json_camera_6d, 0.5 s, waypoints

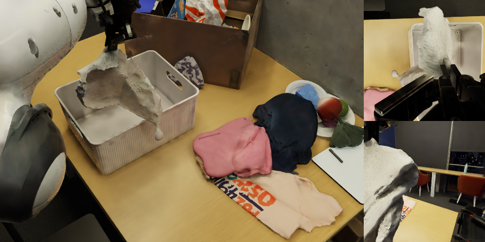R -163 -178 867, -29 59 76, -54 -76 38, 9. Camera 959, 0 -69 -72
{"arm": {"position": [-0.163, -0.178, 0.867], "rotation": [-0.790, 0.296, -0.537, -0.538, -0.755, 0.375], "gripper": 0.009}}

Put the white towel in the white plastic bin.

{"arm": {"position": [-0.222, -0.243, 0.970], "rotation": [-0.810, 0.278, -0.516, -0.456, -0.853, 0.256], "gripper": 0.000}}
